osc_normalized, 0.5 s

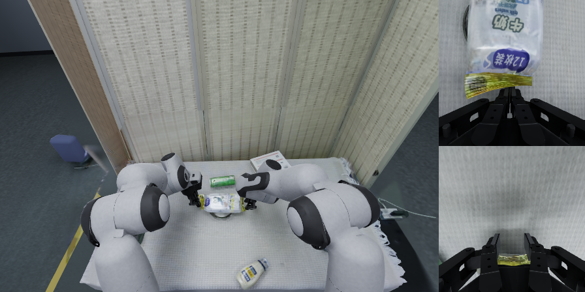R 550 -56 55, 0 28 -96, -100 -1 -1, 34. L 548 196 63, -17 -33 -93, -98 -3 19, 1. Camera -69 48 1106, 70 3 -71, 1 -100 -3

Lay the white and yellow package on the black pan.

[-0.001, -0.064, -0.082, 0.006, 0.009, 0.000, 0.20, 0.005, 0.057, -0.069, 0.001, -0.004, 0.000, 0.99]
